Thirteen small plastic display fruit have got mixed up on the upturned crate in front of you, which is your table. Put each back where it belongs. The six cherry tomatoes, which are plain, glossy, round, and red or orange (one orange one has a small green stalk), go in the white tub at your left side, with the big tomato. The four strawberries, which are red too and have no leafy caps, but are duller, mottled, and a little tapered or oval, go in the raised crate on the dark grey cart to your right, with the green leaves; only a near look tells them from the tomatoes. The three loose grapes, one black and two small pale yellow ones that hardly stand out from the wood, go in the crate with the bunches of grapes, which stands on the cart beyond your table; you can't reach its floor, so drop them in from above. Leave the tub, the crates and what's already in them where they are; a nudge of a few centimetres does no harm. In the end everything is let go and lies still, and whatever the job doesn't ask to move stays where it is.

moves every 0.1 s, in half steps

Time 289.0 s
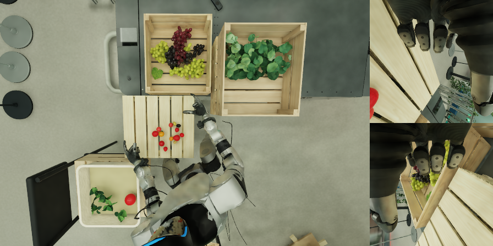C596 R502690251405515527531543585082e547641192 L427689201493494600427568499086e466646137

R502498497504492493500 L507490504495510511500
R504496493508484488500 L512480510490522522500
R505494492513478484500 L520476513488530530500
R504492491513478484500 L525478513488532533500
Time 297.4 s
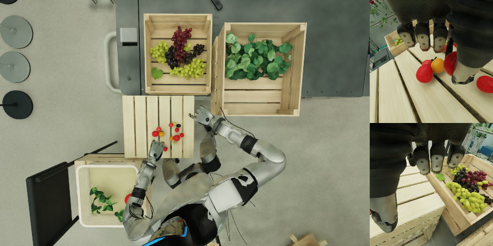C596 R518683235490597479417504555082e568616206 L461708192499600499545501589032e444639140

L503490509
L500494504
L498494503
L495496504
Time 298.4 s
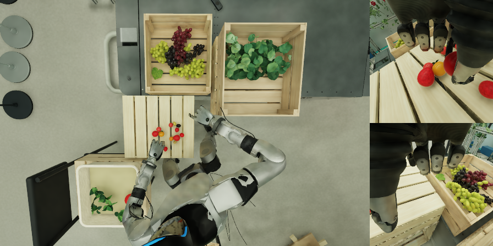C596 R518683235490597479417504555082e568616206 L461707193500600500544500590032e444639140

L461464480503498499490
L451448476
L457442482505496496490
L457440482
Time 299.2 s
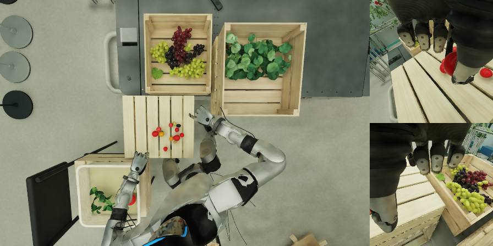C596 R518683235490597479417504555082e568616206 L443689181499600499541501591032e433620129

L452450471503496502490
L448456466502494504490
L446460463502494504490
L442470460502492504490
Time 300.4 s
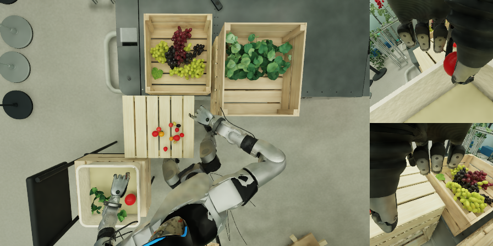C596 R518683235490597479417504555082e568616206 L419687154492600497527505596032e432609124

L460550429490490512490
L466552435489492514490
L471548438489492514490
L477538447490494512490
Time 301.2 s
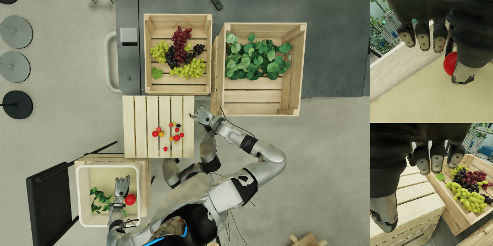C596 R518683235490597479417504555082e568616206 L413700143483598491518512598032e437623124

L491516470491498506490
L491514470491498506490
L492514471492498505490
L493512474494498506490
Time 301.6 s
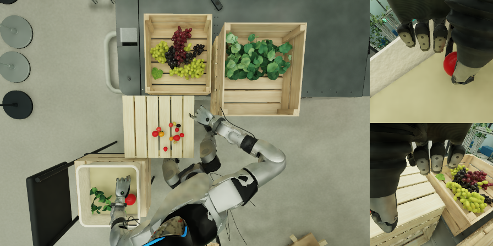C596 R518683235490597479417504555082e568616206 L413703142482598490516513598032e439626126

L495508475492500505490
L494506477492500505490
L496504481493500503527
L496502481493500503527
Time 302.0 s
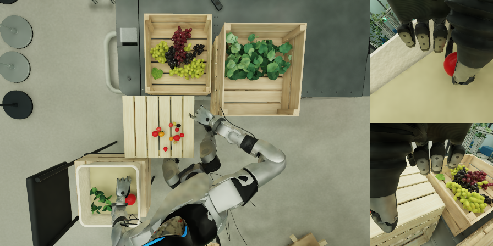C596 R518683235490597479417504555082e568616206 L412704141481598489515514598033e439628126

L496500483494500501521
L495500485494500501505
L496500483494500501500
L497500482494502501500
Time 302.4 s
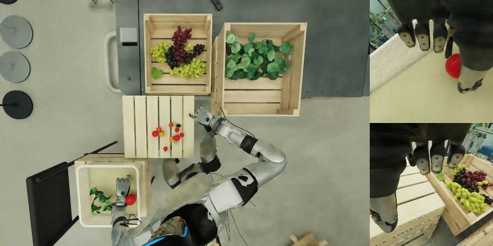C596 R518683235490597479417504555082e568616206 L412704140480597489515514598052e439628126

L496500488
L497500491
L500500496
hold
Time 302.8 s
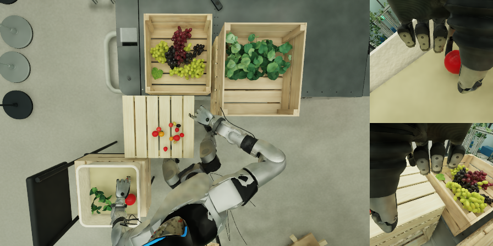C596 R518683235490597479417504555082e568616206 L412704139480597488516516597052e439628126

hold
hold
hold
L498472499
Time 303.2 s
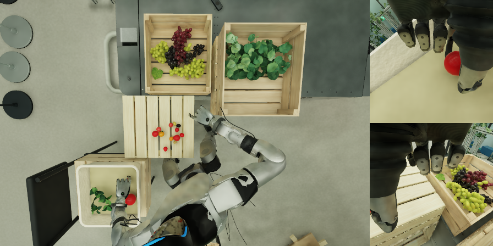C596 R518683235490597479417504555082e568616206 L412703138480597487516517597052e439626126

L498444499
L507430530512504493500
L518434564522508484500
L528444571521508482500
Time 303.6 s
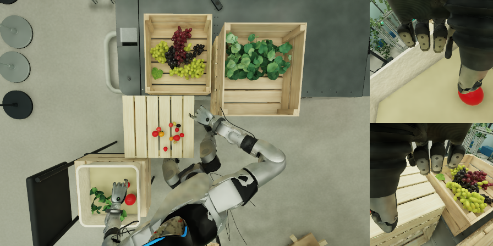C596 R518683235490597479417504555082e568616206 L413692141483598490521513597053e435614122

L539450565516508482500
L545460567514506485505
L545464567512504489505
L548470569511502490500
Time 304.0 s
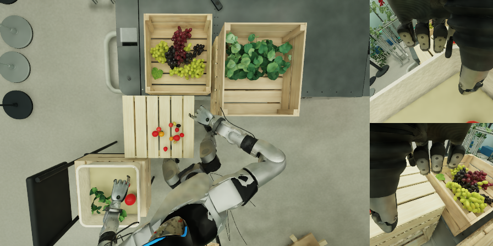C596 R518683235490597479417504555082e568616206 L420685150491599496526506596055e433606122

L550472570511502490500
L553480570510502492500
L552484567507502493500
L554490568506502494500
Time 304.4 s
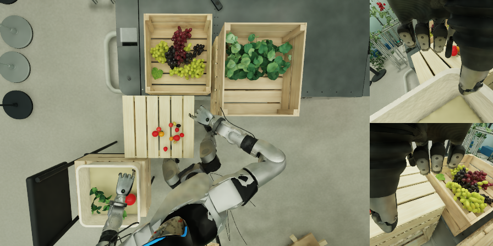C596 R518683235490597479417504555082e568616206 L429682160495600499527502596055e432604123

L553494570506502494500
L554502571506504494500
L555506566504504493500
L557514563503504495500
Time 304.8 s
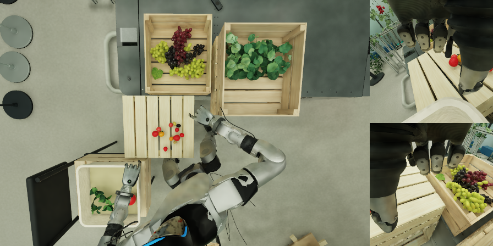C596 R518683235490597479417504555082e568616206 L436683171497600501527499596055e433609123

L557518558500504496500
L556522557502504497500
L554524556500506496500
L551528554
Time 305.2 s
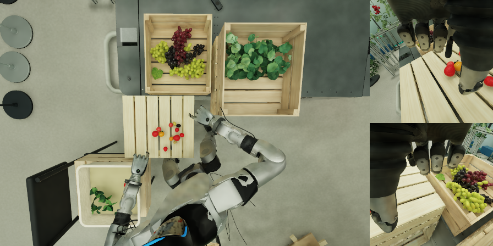C596 R518683235490597479417504555082e568616206 L446688182500600502528498596056e435621126

L547532552
L547534552
L546534554
L546534554
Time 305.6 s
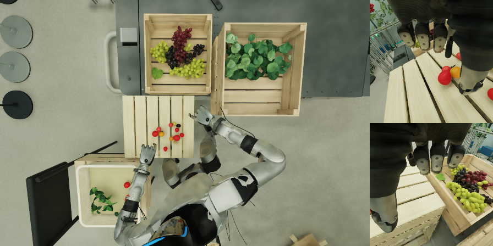C596 R518683235490597479417504555082e568616206 L454694192501600501529499596056e440632132

L544532554500504500500
L543528551
L537522545
L533516538500502500500
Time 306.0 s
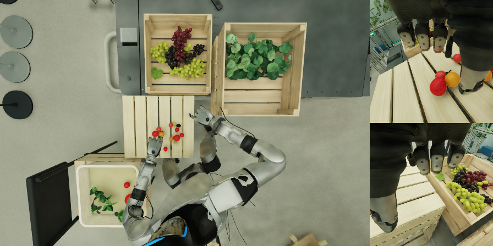C596 R518683235490597479417504555082e568616206 L461700199501600500530500595056e444639139

L520506527
L519500526
L519498529
L524496532
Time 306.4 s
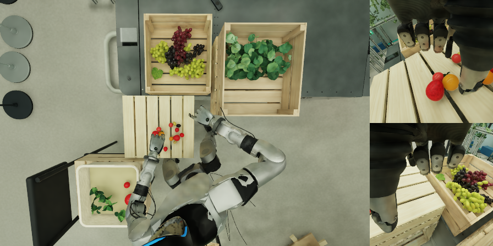C596 R518683235490597479417504555082e568616206 L463702202500600498530502595056e446641143

L519494529503502499500
L519494526
L520492527
L521494526
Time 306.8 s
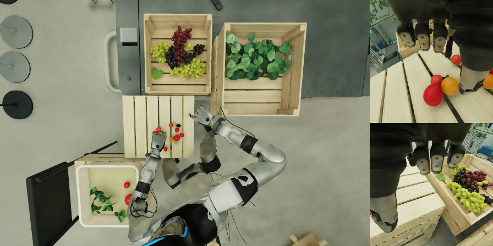C596 R518683235490597479417504555082e568616206 L465703204500600497530503595056e448642145

L520492527
L515492521
L512490518
L511488516506502499500
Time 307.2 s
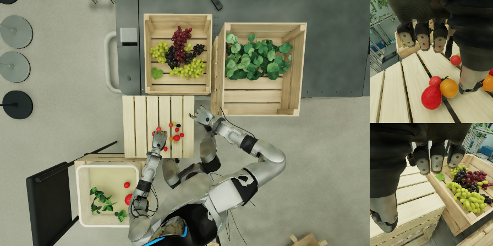C596 R518683235490597479417504555082e568616206 L466704205499600497530503595056e448643146

L511486516506502499500
L511486516506502499500
L511486519507502497500
L509488515507502497500
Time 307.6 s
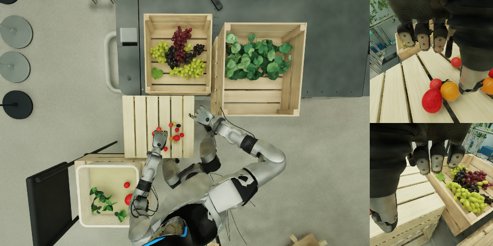C596 R518683235490597479417504555082e568616206 L467703206500600498530502595056e449643147

L506492509
L504494505
L501498503
hold
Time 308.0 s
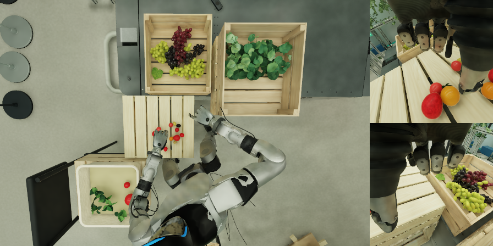C596 R518683235490597479417504555082e568616206 L467702207500600499531500595056e449643147

hold
hold
hold
L484520499
L468538501
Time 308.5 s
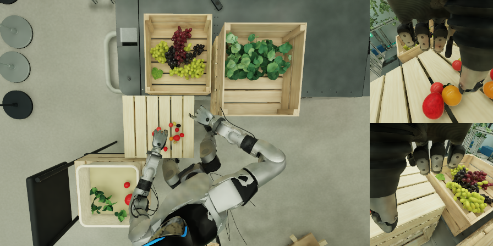C596 R518683235490597479417503555082e568616206 L467703207500600500531500595056e449643147

L465554499
L470562495
L481560493
L488556490
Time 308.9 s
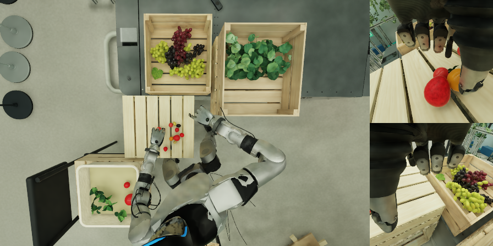C596 R518683235490597479417503555082e568616206 L462713209501600501531499595056e452644154

L493544488
L493534488
L495524490
L495516492
